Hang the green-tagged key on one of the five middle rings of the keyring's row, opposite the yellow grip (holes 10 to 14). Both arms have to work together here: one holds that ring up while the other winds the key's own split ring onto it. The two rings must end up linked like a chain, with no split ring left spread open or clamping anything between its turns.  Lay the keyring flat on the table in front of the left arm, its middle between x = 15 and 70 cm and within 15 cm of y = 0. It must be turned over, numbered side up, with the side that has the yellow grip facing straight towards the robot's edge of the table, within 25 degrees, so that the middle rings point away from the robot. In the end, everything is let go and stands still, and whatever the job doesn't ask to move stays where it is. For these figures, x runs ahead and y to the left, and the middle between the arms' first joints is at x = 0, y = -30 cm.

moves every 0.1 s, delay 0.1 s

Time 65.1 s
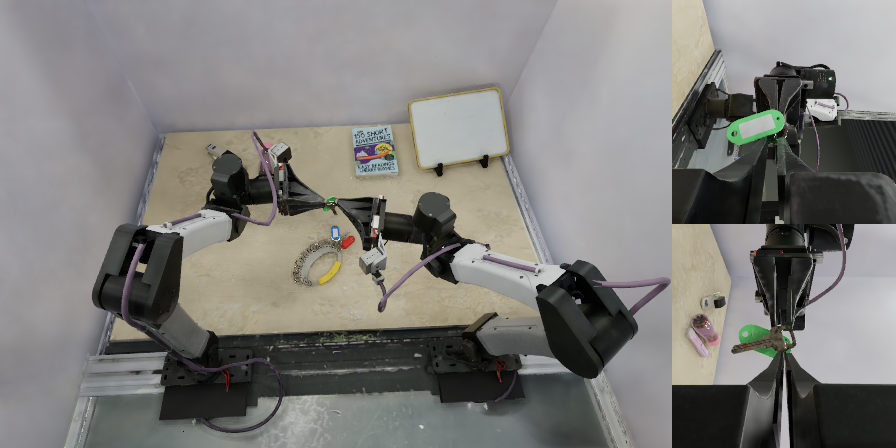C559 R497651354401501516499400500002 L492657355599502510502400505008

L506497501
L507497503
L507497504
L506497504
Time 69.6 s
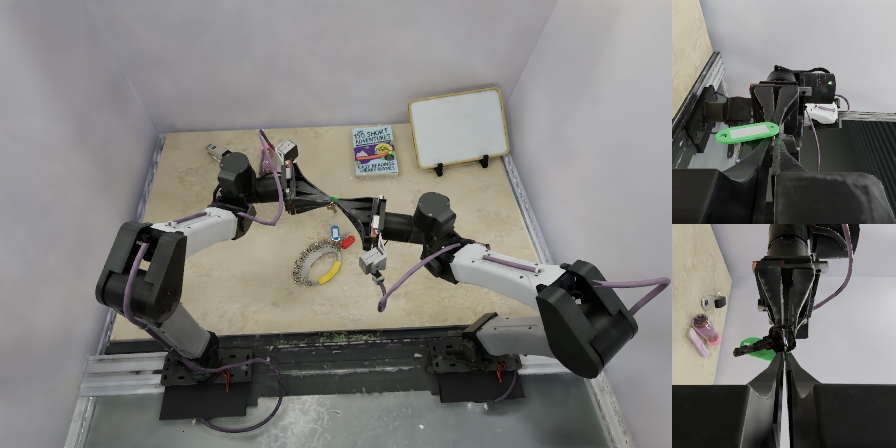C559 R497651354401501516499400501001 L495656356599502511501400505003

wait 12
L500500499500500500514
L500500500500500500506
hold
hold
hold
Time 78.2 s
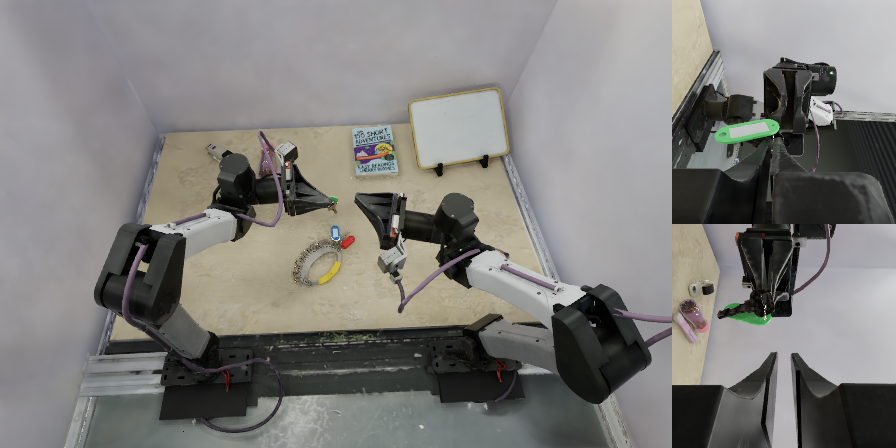C559 R506647353402498519501400496011 L495656355599502511502400505002

R501515495495498498500
R501515495495498498500
R501514495495498498500
R501512496495499498500
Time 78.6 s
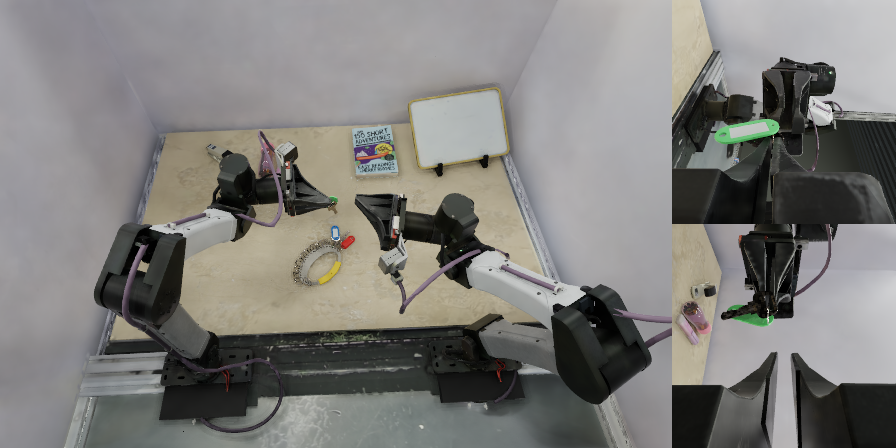C559 R506648353402499517501400498011 L495656355599502511502400505002

R501508498497499499500
R501503499
hold
hold
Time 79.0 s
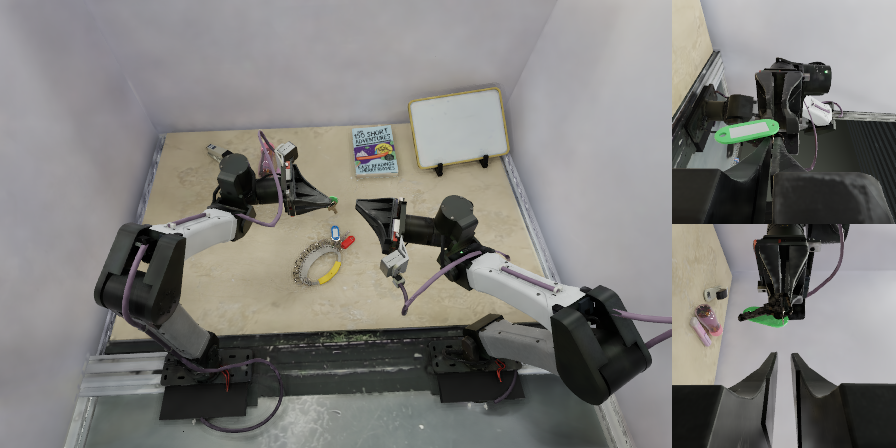C559 R507651352401501517499400501011 L495656355599502511502400505002

hold
hold
R504502500493503502500 L497503499505500507499
R509504500486506504500 L494507498509500513499
R513506501479509505500 L491510497513500519499
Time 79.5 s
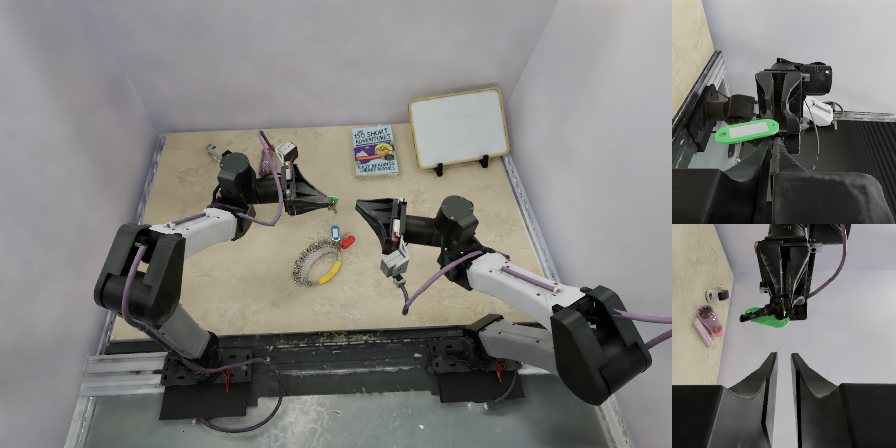C559 R507651352401501517500400506011 L495656355599505510505400502002

R516506503476511506500 L489515494514500522499
R517509506474512507500 L488525494513499525499
R518513507472513506500 L487534494510499527499
R518515507471513506500 L486537493510499528499
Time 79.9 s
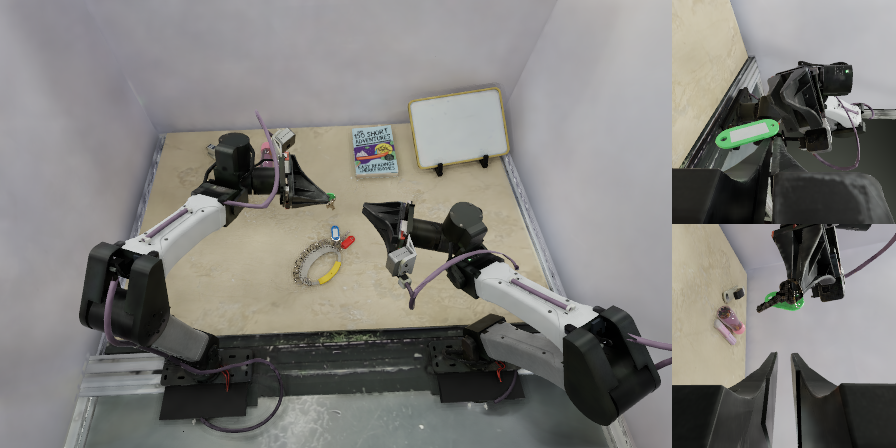C559 R512653352403500524507404526011 L493655355597521514524404485002

R518514507471513506500 L485535492510499528499
R518514506470513507500 L485531489512500528499
R517517506470513507500 L485527489513501527499
R517517506470513507540 L484524490514501527499
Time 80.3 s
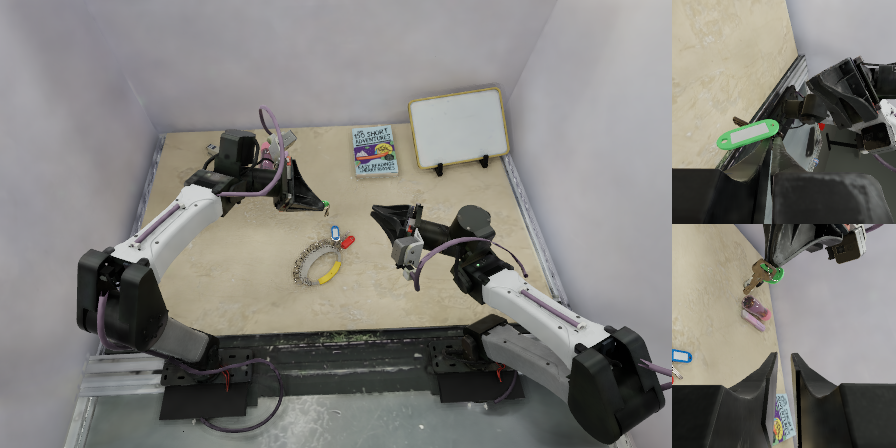C559 R517655353406502533516414548011 L490662354589542519546415475002

R517517505470513506540 L483523492514501527499
R507520502471513508540 L483523493513501527499
R496523499472513510521 L484522494513502527499
R488524498473514512516 L486523496511506526499
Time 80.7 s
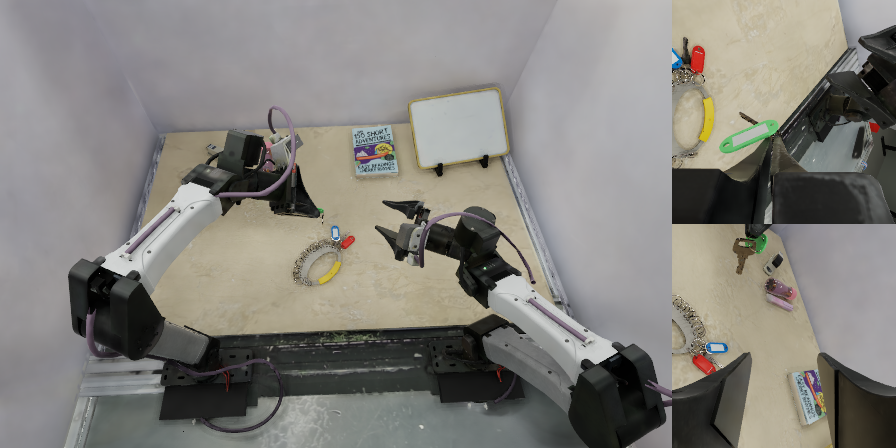C559 R520661354409506542526431567064 L487666353577559525564432464002

R484525496474514513506 L488523497510509526499
R485519500477516514500 L490523498508512526499
R486514503479518515500 L491529499505514527499
R486512503480518515500 L491534498503514528499
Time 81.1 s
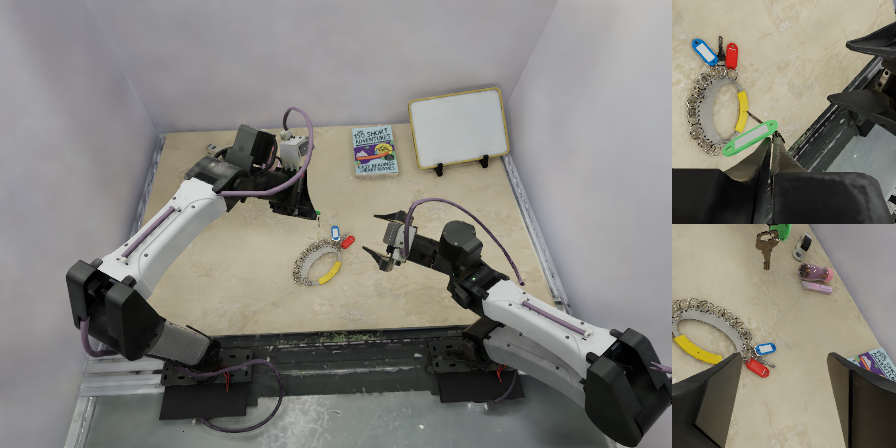C559 R514672350412512546537454581070 L486667353566570527572452450002

R486510503481518516500 L490536497502515529499
R486508503481518516500 L489533496502515528499
R487503504484517517500 L489529497503514526499
R490498506488515514500 L489525497501511522499
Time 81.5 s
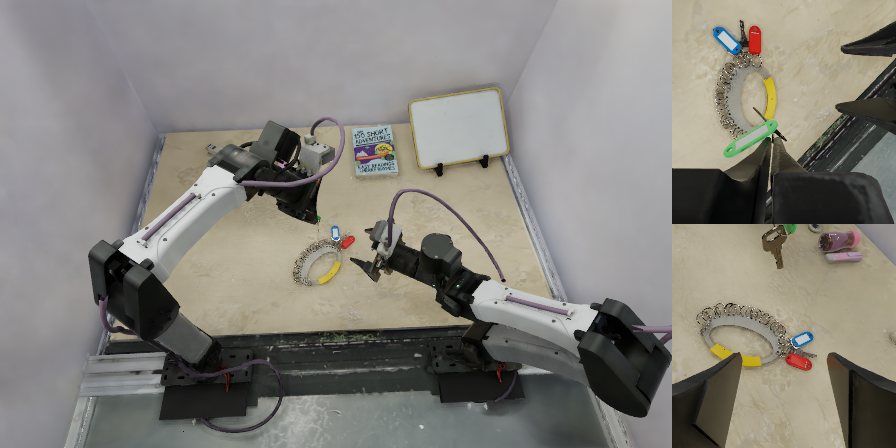C559 R510682347417517553549477584070 L485672353552583523573471438002

R492497506491514513500 L488523497500509520499
R493495506493512512500 L490521498500508518499
R492495504494510511500 L491520498500507516499
R493495504495509510500 L492520497499507514499
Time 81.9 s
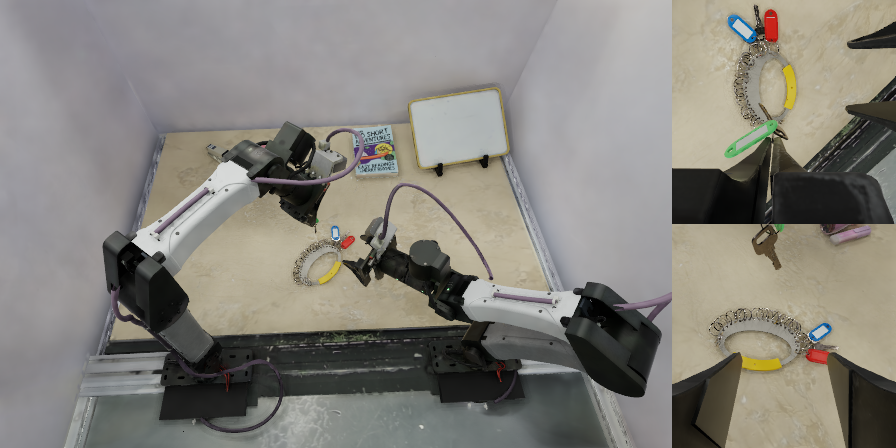C559 R508685346421519559558491581070 L483674353542588522571484432002

R493495503496508509500 L492519497498506513499
R495493504498507508500 L493517498498505511499
R497491504500505506500 L494519498499507514499
R498489505502504505500 L494521498500509517499
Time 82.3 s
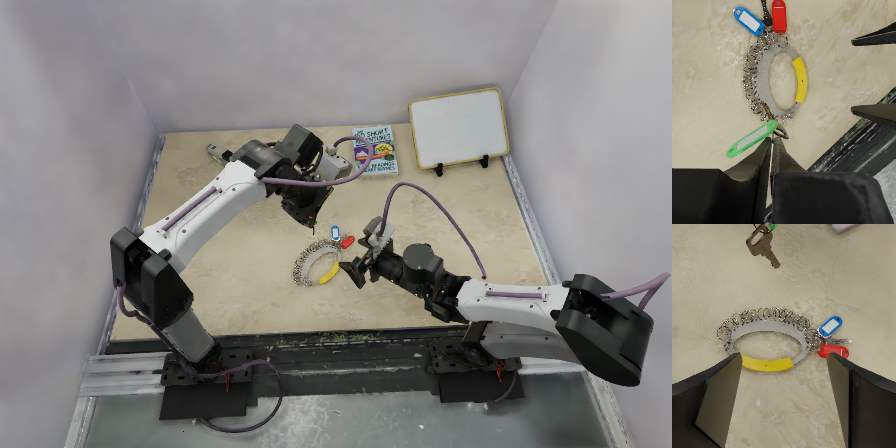C559 R507687346423520561562499578070 L482676353536591522569490428002

R498489505503503504500 L495521498500509518499
R498489504504503504500 L494519498499507515499
R498489504504502503500 L492517498497504511499
R498490503504502503500 L491514498497502508499
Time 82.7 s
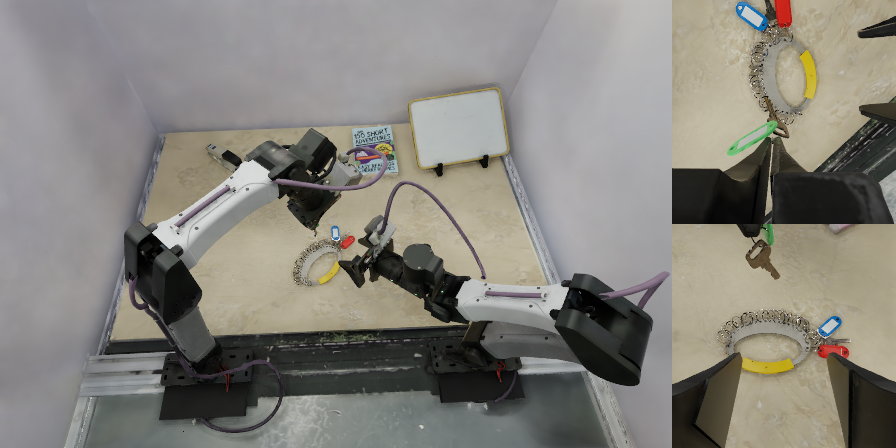C559 R507686346424518563564500577070 L483678353528593522564499423002

R499493502503501502500 L492512498497501507499
R499496502 L493512498496501506499
L494512498496501506499
L495511498496501505499
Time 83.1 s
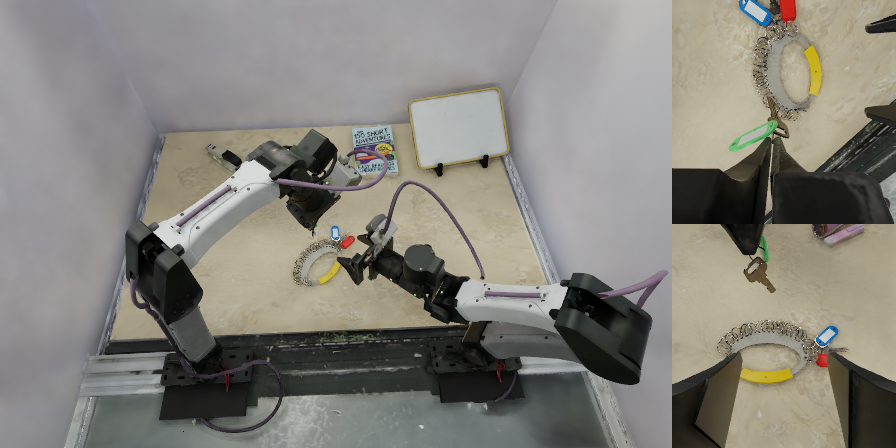C559 R506684347424514564565500576070 L482679353526594521564500423002

L496509498497500503499
L498504499
hold
hold
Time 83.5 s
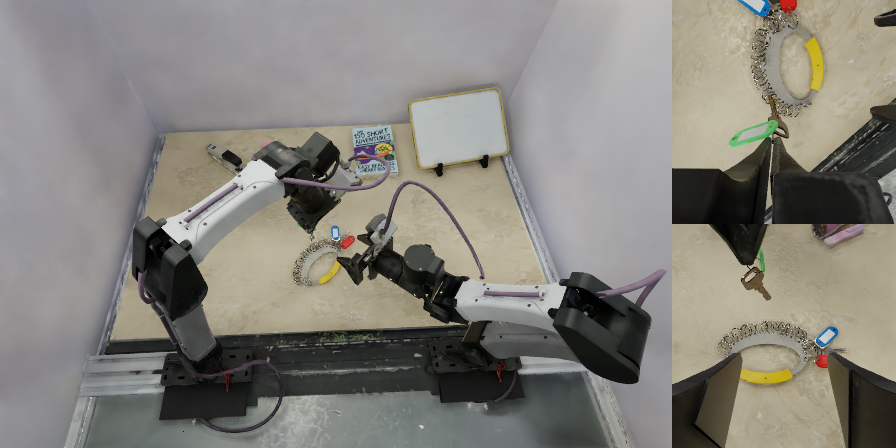C559 R506684347424514564565500576070 L481681352524595519563500423002

hold
hold
hold
hold
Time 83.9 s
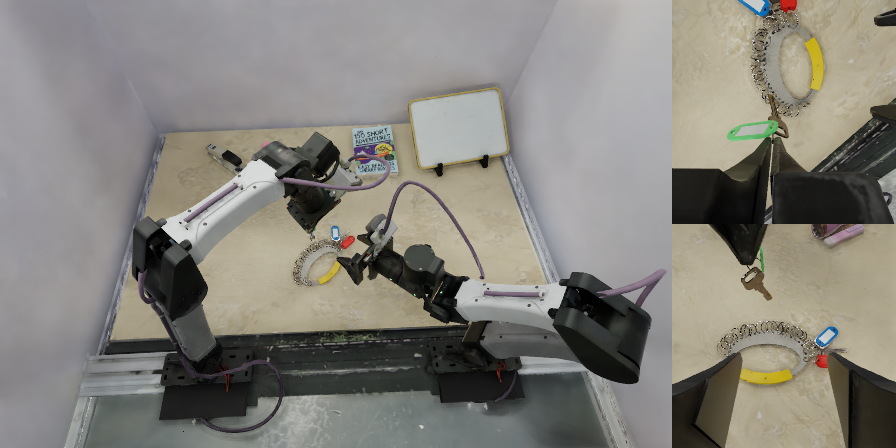C559 R506684347424514564565500576070 L481681352524595519563500423002

hold
hold
hold
hold
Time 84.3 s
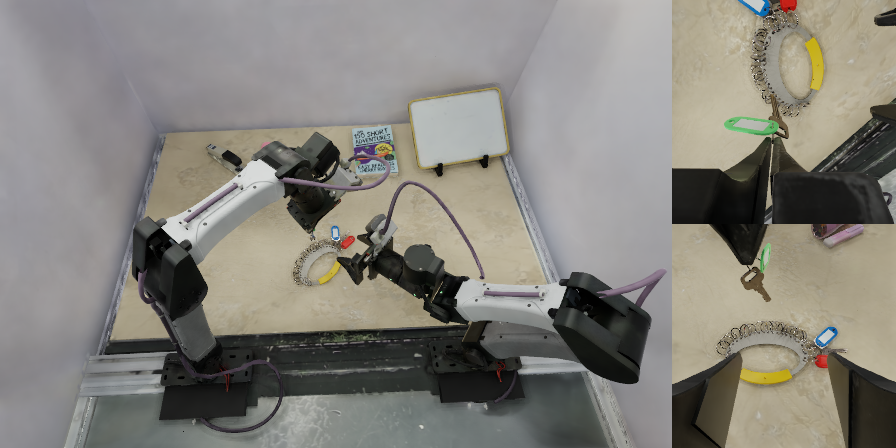C559 R506684347424514564565499576070 L481681352524595519563500423002

hold
hold
hold
hold
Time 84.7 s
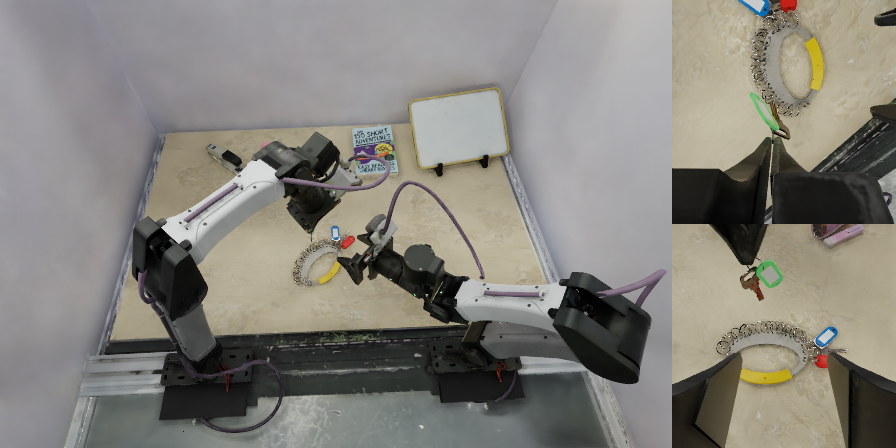C559 R506684347424514564565499576070 L481681352524595519563500423002

hold
hold
hold
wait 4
R498502502500499500490 L499496502505500494499
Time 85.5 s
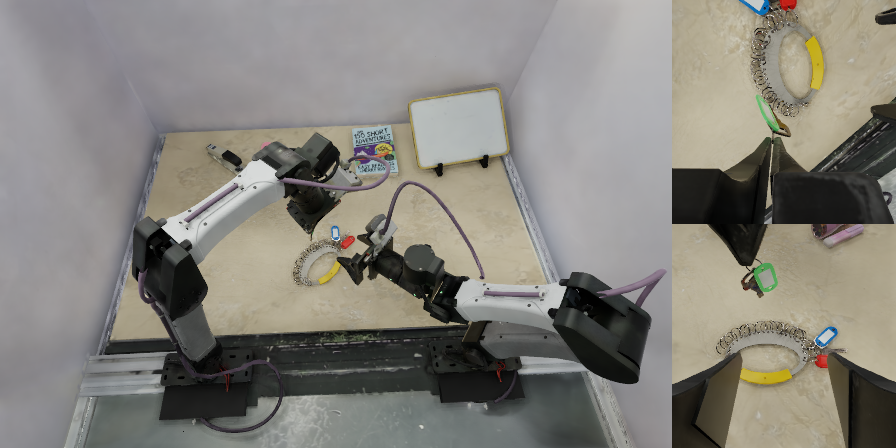C559 R506684347424515564565499576070 L481681352523595518563500423002

R496502504500498501490 L498492505509500488499
R493502506501496501493 L497487507513500483499
R492497508502496503500 L501477513517500477499
R490492509504495505500 L506474517519501475499
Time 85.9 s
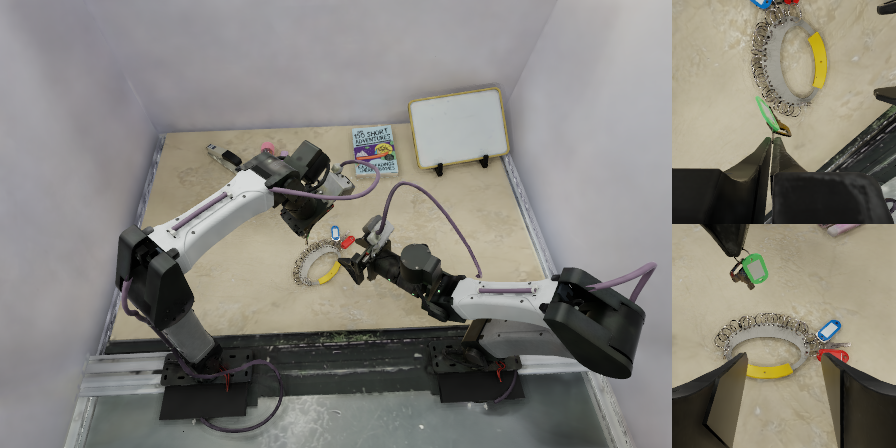C559 R506689348424519562563499578060 L477682351530592525565500424002

R488487509505495507500 L509476517519502474499
R487485509506494508500 L511479518519503475499
R486483510506494508500 L511479518519503475499
R486481511507494508500 L511476518520503475499
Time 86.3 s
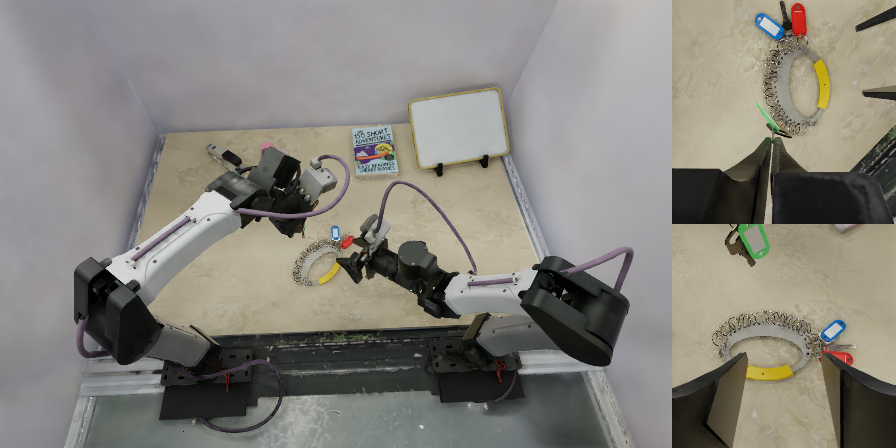C559 R504691349421518559560501580060 L476679353546580539566499425002

R485480511507494508500 L511473519520504474499
R484478512508494509500 L511471519521504474499
R483476513508494509500 L511470519521504474499
R484476513508494509500 L511469517521504474499
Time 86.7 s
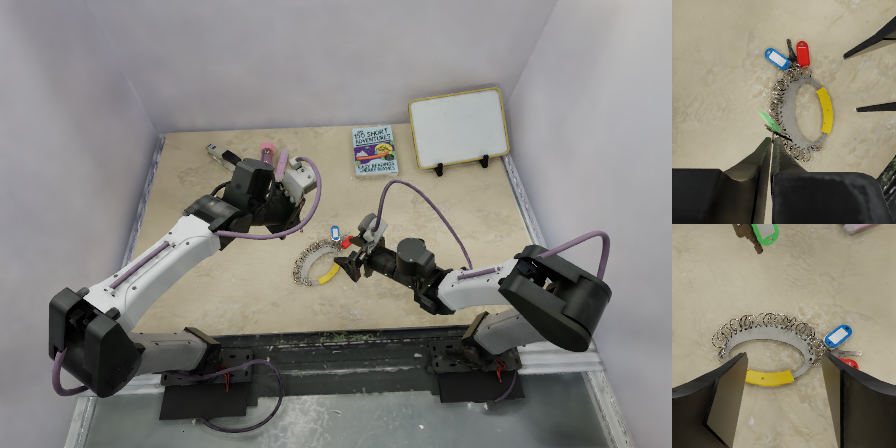C559 R502693351418517555556501583060 L475677356559563551567497425002

R484476513508494509500 L511467516521504474499
R484476513508494509500 L510465516522504473499
R484478513508495508500 L509464516522503473499
R475478518507496508500 L510467513518503479499
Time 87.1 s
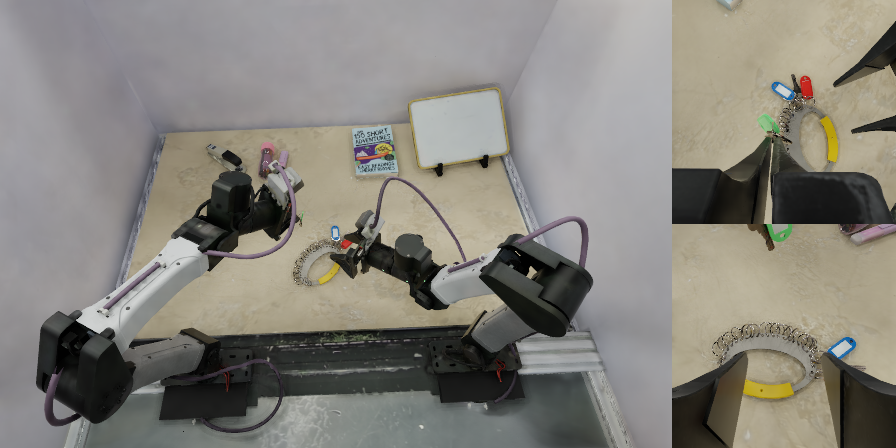C559 R499693353416514552552502585060 L475675359569542559566496425002

R467478523507497507500 L511468510514504485499
R459479528506498507500 L511470507510504490499
R457480528506499506500 L508477504507503493499
R468481519505499505500 L506482503505502494499
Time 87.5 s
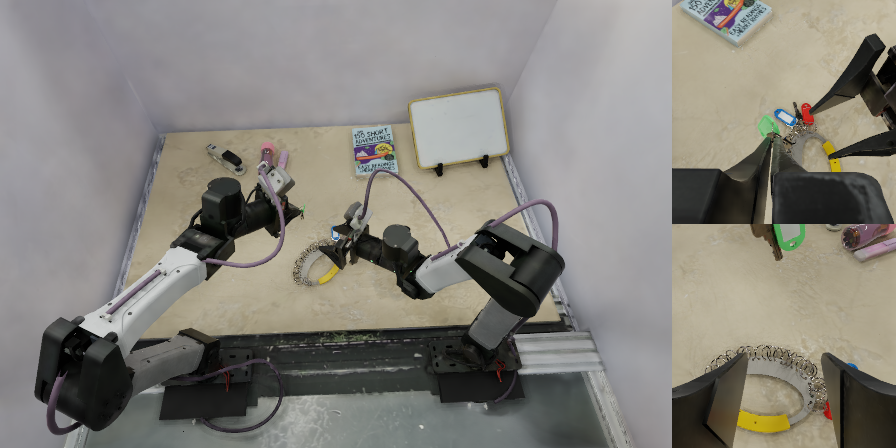C559 R490693360414511550551501586060 L476671361573531561565496424002

R471483516505499505500 L505484503505502495499
R475485516504500504500 L504486503504502496499
R473489519503501503500 L502490502503501498499
R478489514503501503500 L501494501
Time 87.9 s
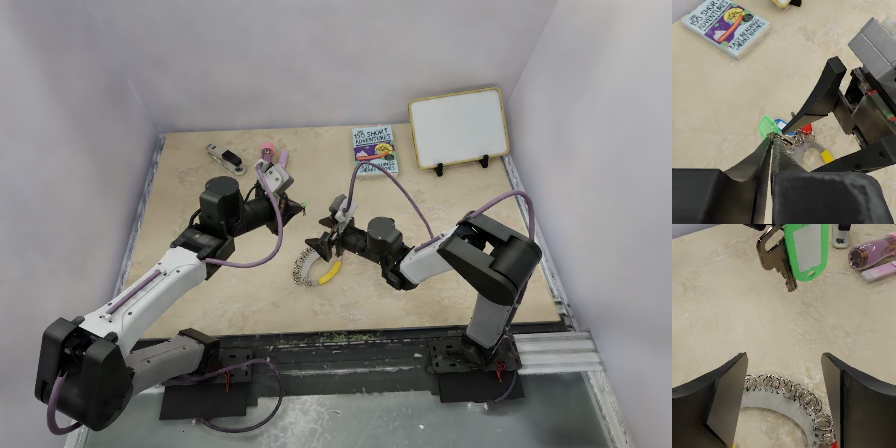C559 R482691364413508549549501587060 L478668362575526561563496423002

R482490513502502502500 L501496501
R485491512502502502500 L501497501
R484492513502502502500 L500497501
R485493512 L500498501
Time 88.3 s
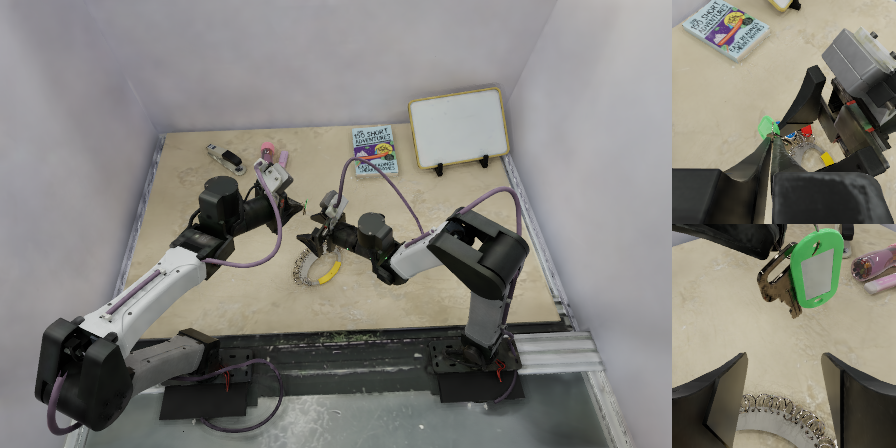C559 R478690366413507549549501587060 L478668362575525561563497423002

R486493510 L500498501
R487493510 L500498501
R487492510 L500498501
R487492510
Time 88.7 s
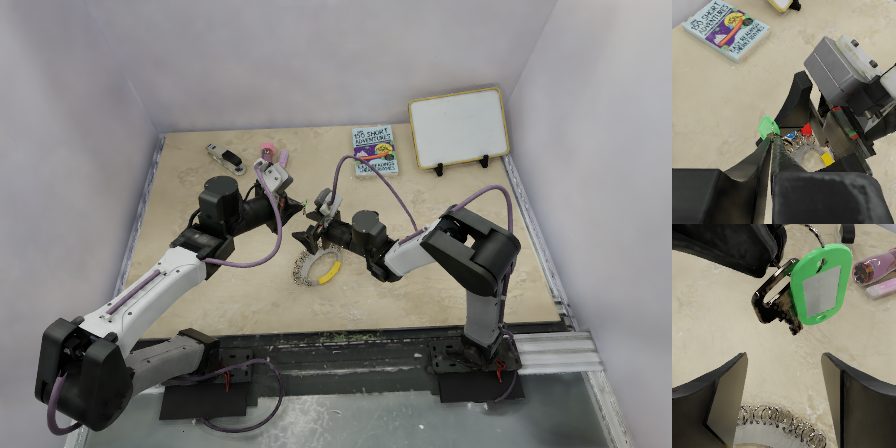C559 R475691368413507549549501587060 L478667362575525561563497423002

R490492508
R492492507
R494492506
R494492506
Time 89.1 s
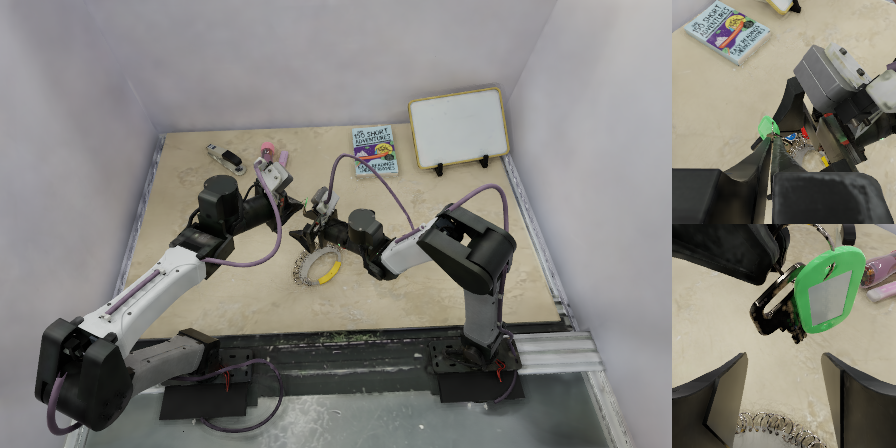C559 R474691368413507549549501587060 L478667362575525561563497423002

R494492506
R494491506
R495492504
R497495502
hold
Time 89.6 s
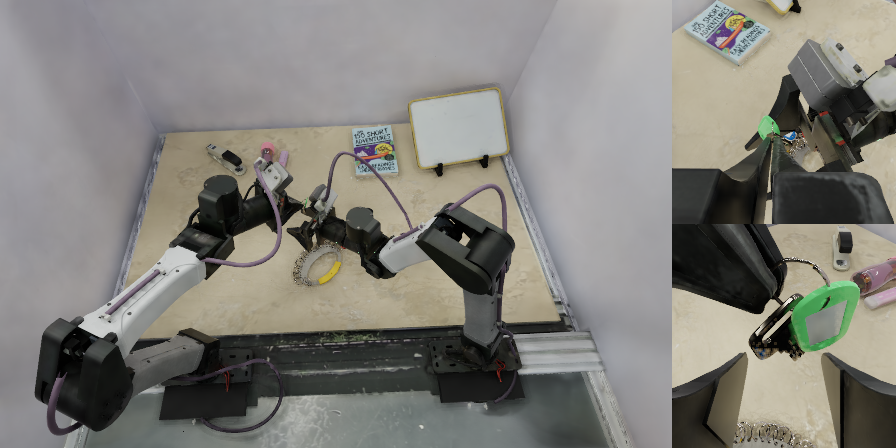C559 R472689370413505550550500587060 L478667362575525561563497423002

hold
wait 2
R513499492
R525499484
R525499484
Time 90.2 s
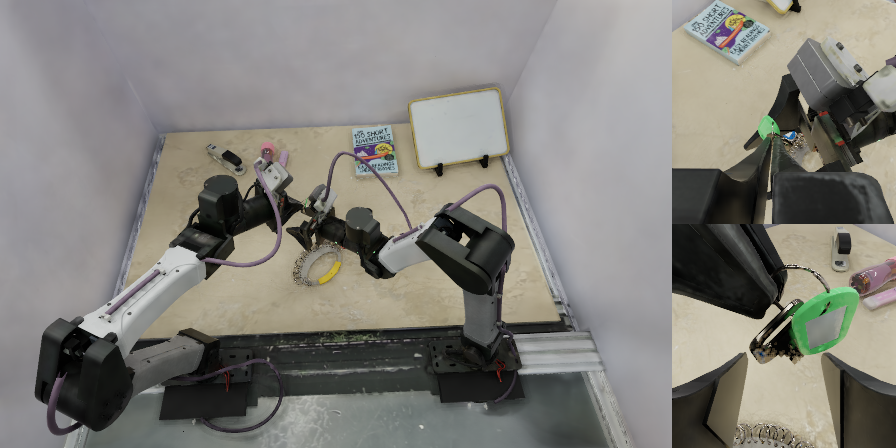C559 R474691369414507550550500586060 L478667362575525561563497423002

R532491480
R533481481503499504500
R530483483503499504500
R532483482503499504500 L498495502503500496499
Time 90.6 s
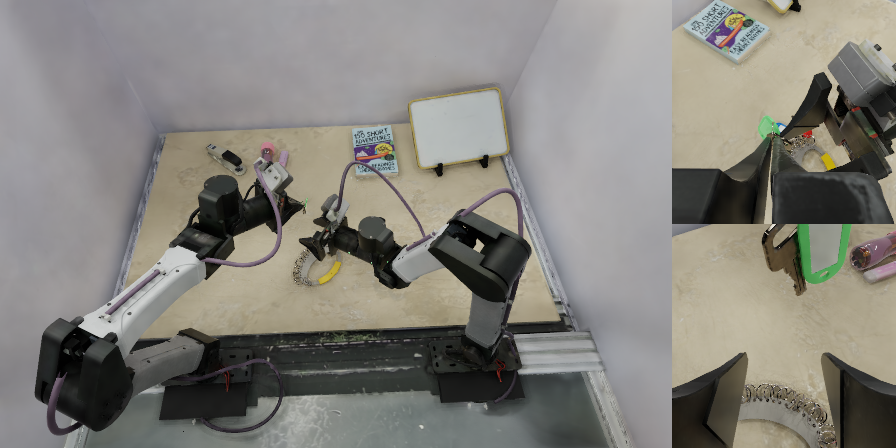C559 R484692363415510551551501586060 L478667362575525561563497423002

R533485479503498504500 L495489504506499492499
R528490480502498503500 L495489504507499492499
R519497487500499499460 L494485504510499487499
R507505493497500495460 L494482504512500484499
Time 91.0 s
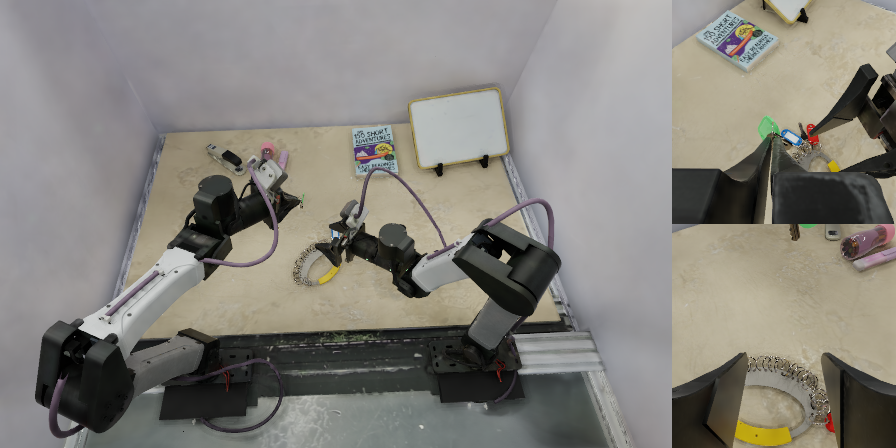C559 R491690359415508552552501585050 L476664364574518564566498425002

R501521497492502488463 L492478505514500481499
R496531500488504483490 L491472507516500479499
R495523501490504487494 L496475503513502483499
R495524503490505486500 L497477502513502484499
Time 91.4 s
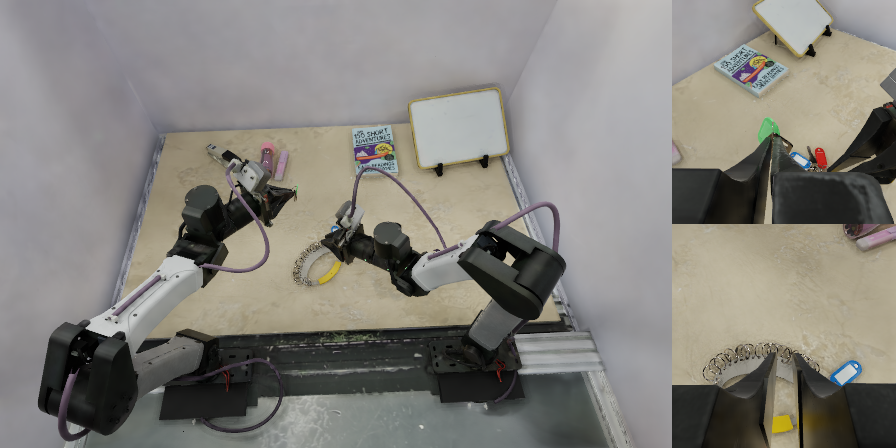C559 R489694359417521552553501585013 L472657368573498568568497427002

R499531503489506485500 L498483501511502486499
R499534503488506484500 L496488502510502486499
R500527501491504488500 L497493500507501490499
R502523500492504490500 L496493499506501491499
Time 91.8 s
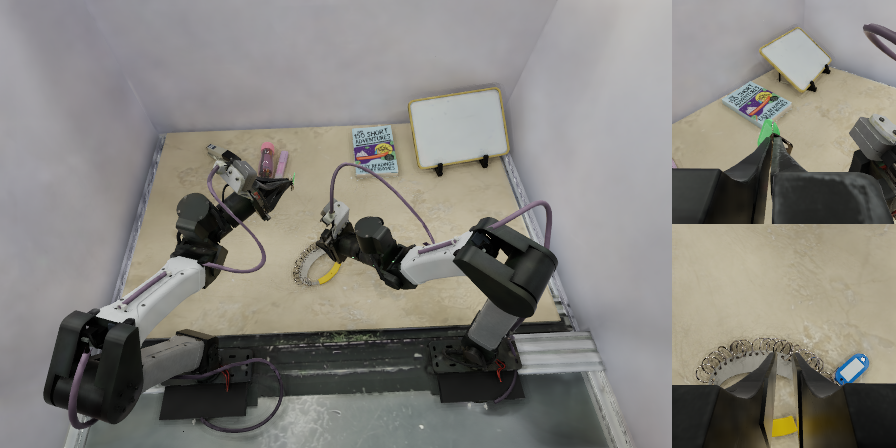C559 R487701360423535553557500582013 L471652370572482567568497426002

R503520500493504492500 L497494498506501492499
R500517501493504493500 L496497499505501492499
R499515500494503494500 L496502500503501493499
R499513500494503494500 L496503499502501494499
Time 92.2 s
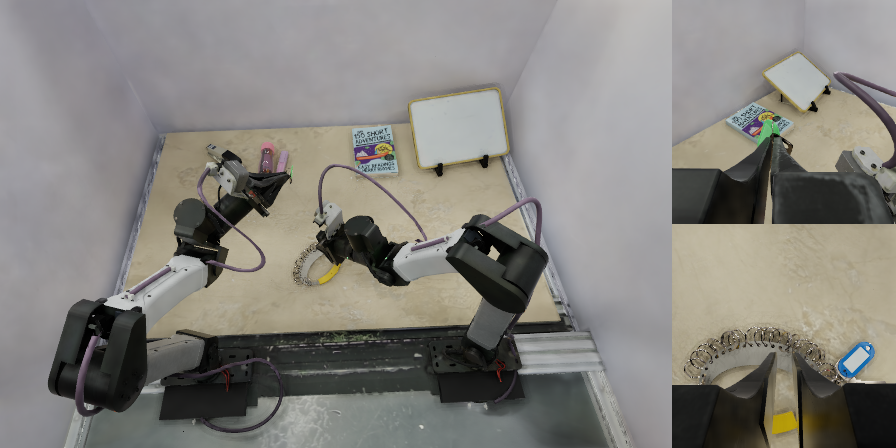C559 R487706361428543554559499581013 L471648370571473565567498426002

R500513500494503495500 L496501498502501494499
R500512500494503495500 L496502498502501495499
R500511499495503496500 L497506498501501496499
R501508498495502498500 L498509498499501497499
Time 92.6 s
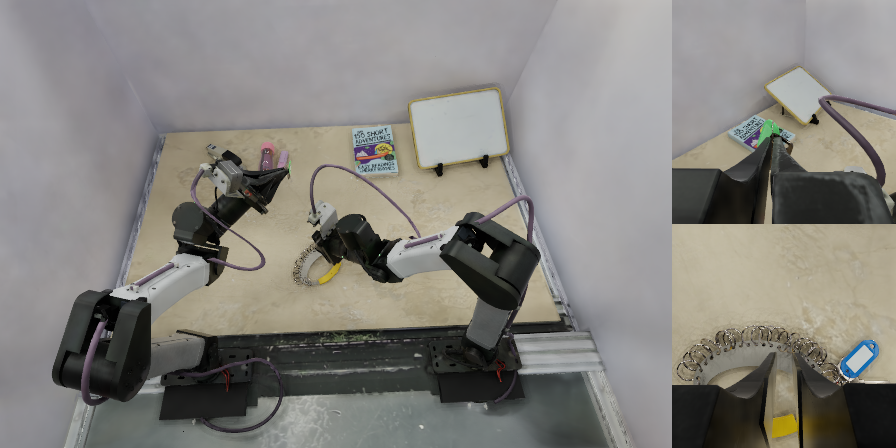C559 R487708361431549553560497580013 L470645371569466564567499426002

R501505498496502499500 L499511498
R502503498497502500500 L499512498497501499499
R501501499497502501500 L499514498497500499499
R501501499498502501500 L499515499496500500499
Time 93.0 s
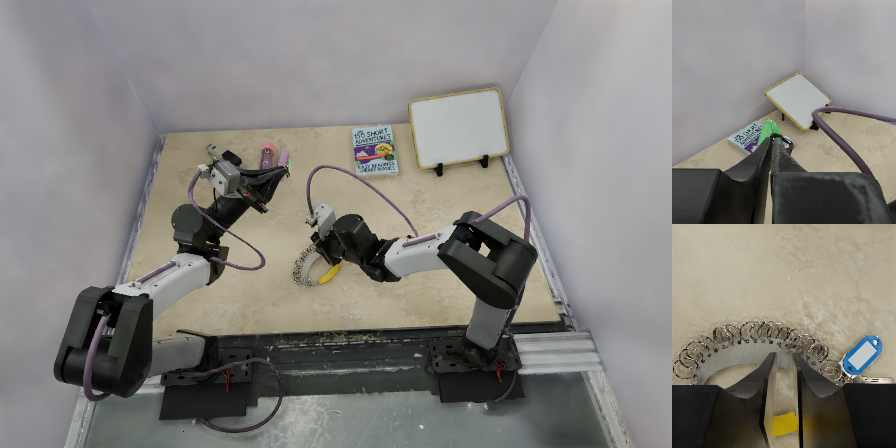C559 R487709361432551553560497580013 L470644370569464563567499426002

R500501499498502501500 L499514500496500500499
L499507500
L499502500
hold
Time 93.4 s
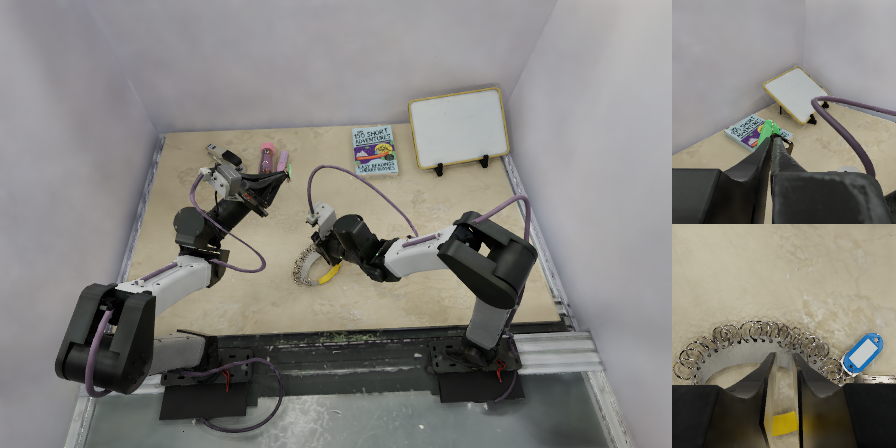C559 R487710361433551553561499579013 L470648370569467564567496426002

hold
hold
R497500504498500498500 L496514496497501505499
R494501508496500496500 L492528492494502509499
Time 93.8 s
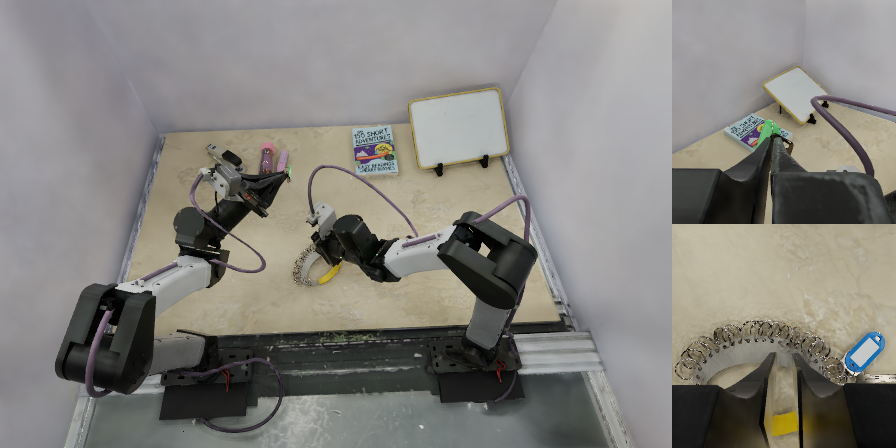C559 R487710361433552553562499579013 L470648370569467564567496426002

R493502510495500494500 L490537489491503512499
R496505508495499494500 L490542485490504515499
R500510504495499494500 L492543483490505516499
R503513501496499495500 L493545483490506516499
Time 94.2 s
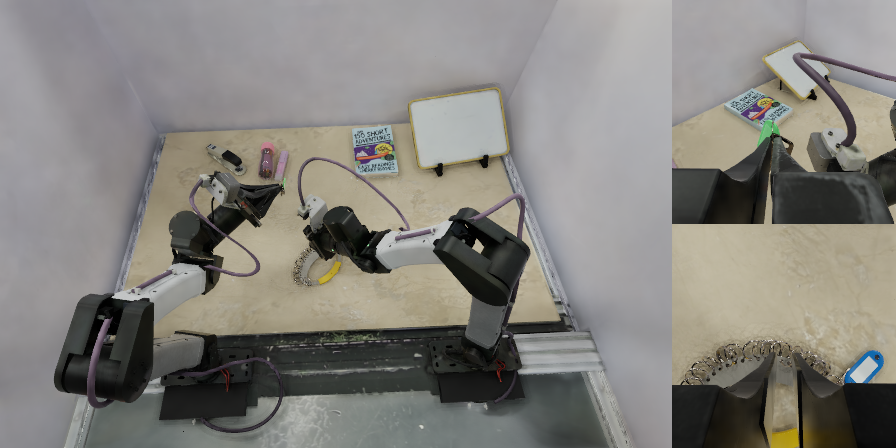C559 R483708364434555552562499579013 L466657368572478566567495426002

R502512501497499497500 L493550484489506517499
R501509502 L492552484488506517499
R499506503 L492550483488506517499
R498504505 L492550482488507517499
